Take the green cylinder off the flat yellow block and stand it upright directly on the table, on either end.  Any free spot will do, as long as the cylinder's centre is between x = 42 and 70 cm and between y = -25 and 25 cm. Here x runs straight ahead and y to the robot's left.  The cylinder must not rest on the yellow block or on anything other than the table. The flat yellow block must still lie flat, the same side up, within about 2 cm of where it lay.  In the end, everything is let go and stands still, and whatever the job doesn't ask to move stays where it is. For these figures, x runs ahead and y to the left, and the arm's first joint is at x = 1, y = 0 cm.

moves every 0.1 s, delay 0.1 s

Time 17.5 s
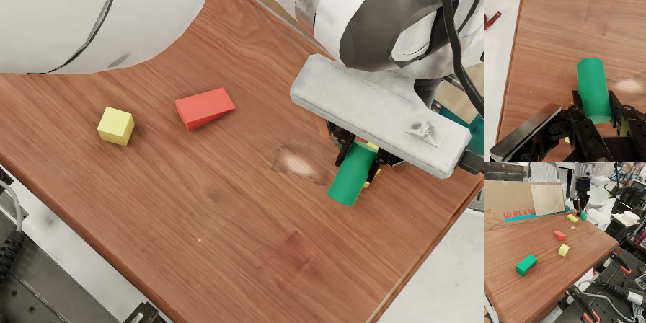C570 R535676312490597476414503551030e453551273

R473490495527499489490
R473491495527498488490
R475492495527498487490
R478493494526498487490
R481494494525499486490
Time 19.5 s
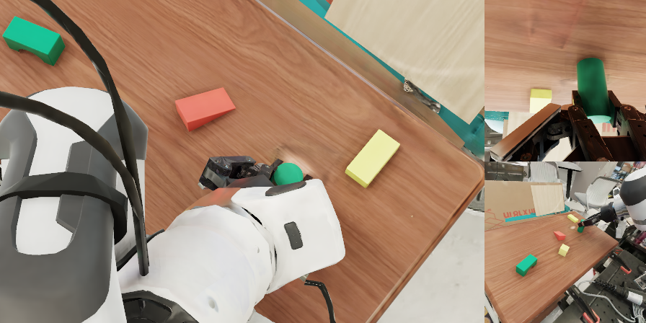C570 R518679311531577556414498550030e468555214

R520502500501501497490
R519502499501501497490
R519502499501502497490
R518502499501502497490
R518502498501502497490
R516502498
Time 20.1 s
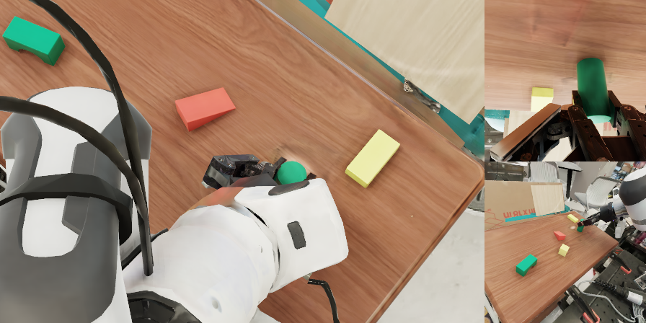C570 R520679312532576556414499551030e468556214

R511502498
R506502498
R502502498
R499502498
R499502498
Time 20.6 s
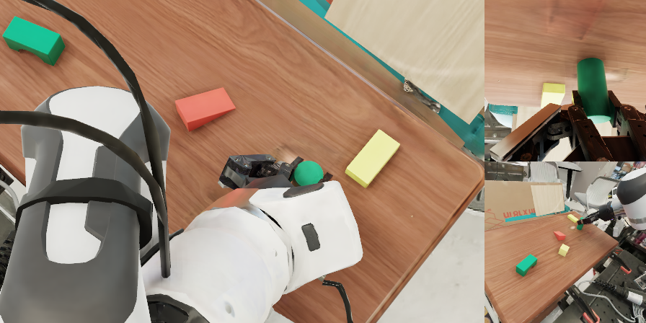C570 R523679312534575557414500552030e469558213

R498502498
R498502498
R498502498
R498502498
R498502498
R498502498
R498502498
R498501498500500501540
R498500498500500501540
R497496496500500501540
R496488497500499500540
R494467494501499500540
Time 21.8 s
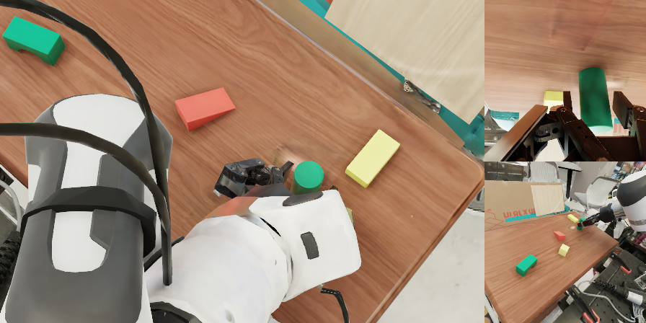C570 R523681310534576556415500552053e469558212

R490449491501499500531
R488428489500499500521
R485415488499498500512
R484433489497499501500
R483458491496500502500
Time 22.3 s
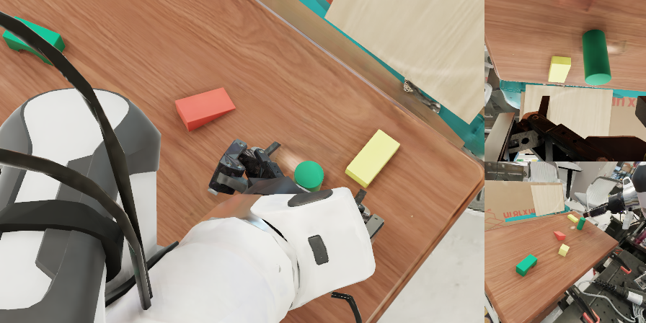C570 R524662308536572560414500551088e462549206

R483482493495500503500
R486491498496501503500
R489492501498501503500
R492492502498501503500
R495491501
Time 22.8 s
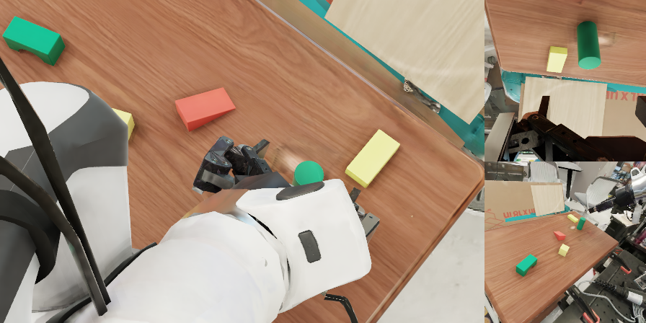C570 R521659306534574558414500550088e455541207

R498492499
R500494498
R501497498
hold
hold
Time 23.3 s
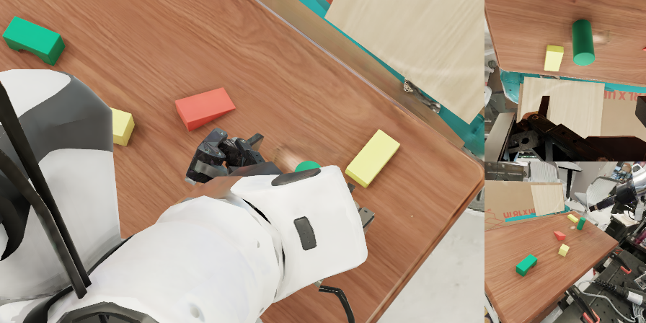C570 R520657306533576556414500551088e452536209

hold
hold
hold
hold
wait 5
R502500500
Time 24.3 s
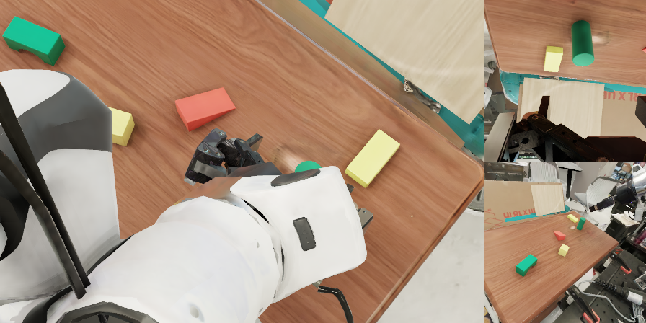C570 R519657306533576556414499551088e452536209

R503499500
R503499500
R502499501
R502499501
hold
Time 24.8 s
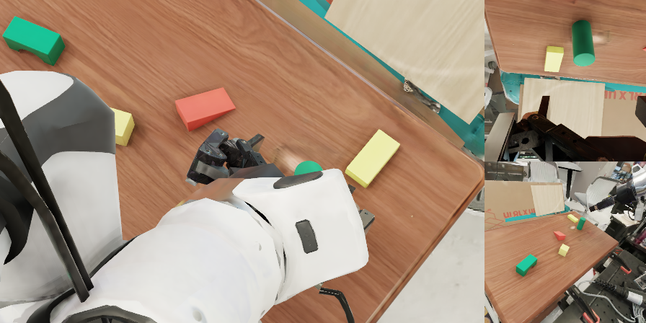C570 R520657306533576556414499552088e453537209

hold
hold
hold
hold
hold
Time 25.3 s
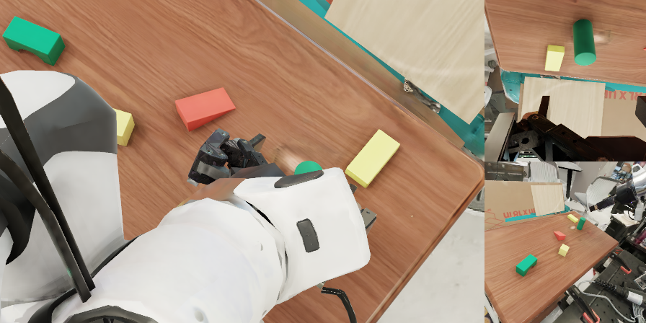C570 R520657306533576556414500551088e453537209

hold
hold
hold
hold
hold
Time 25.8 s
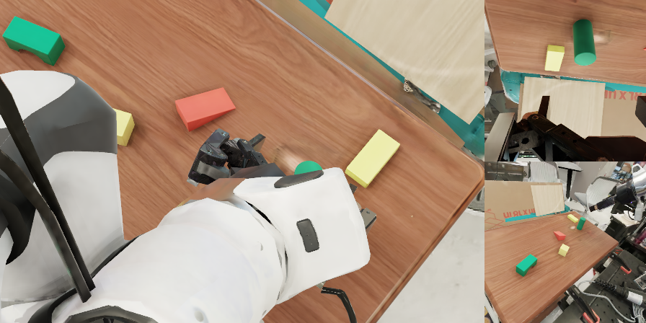C570 R520657306533576556414500551088e453537209

hold
hold
hold
hold
hold
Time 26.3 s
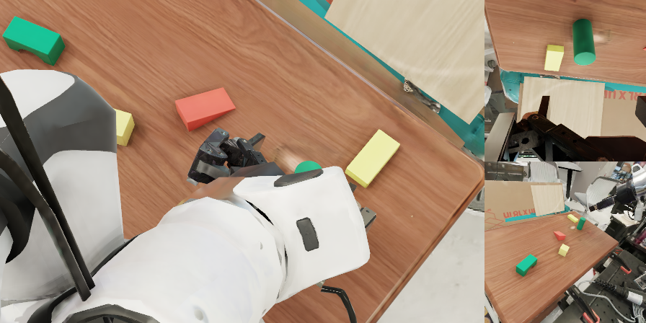C570 R520657306533576556414500551088e453537209

done
